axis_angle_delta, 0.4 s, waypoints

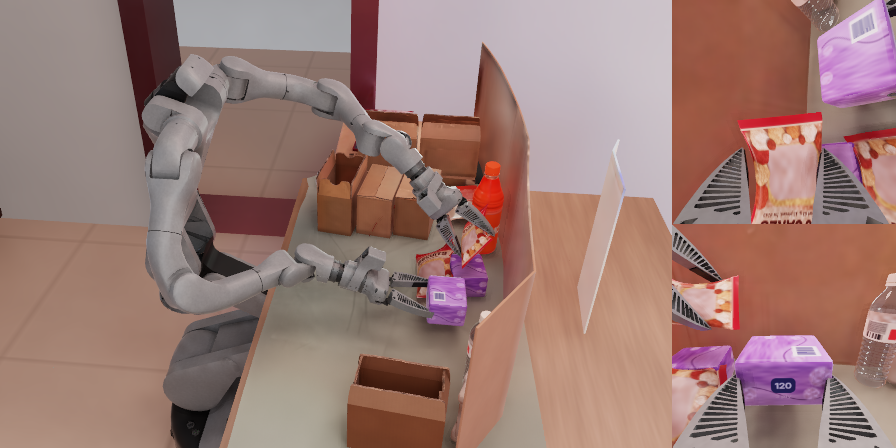R 618 -184 95, 96 -1 -28, -1 -100 0, 109. L 736 -46 185, 68 -28 -68, -70 2 -71, 96. Camera 510 -1555 1256, -8 82 -56, 100 10 0

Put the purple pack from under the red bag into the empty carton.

right position: -0.7 -0.4 0.6; rotation: -0.40 -0.91 -0.12 0.3; gripper: 6.8
left rotation: -0.22 -0.37 -0.90 0.1; gripper: 9.2
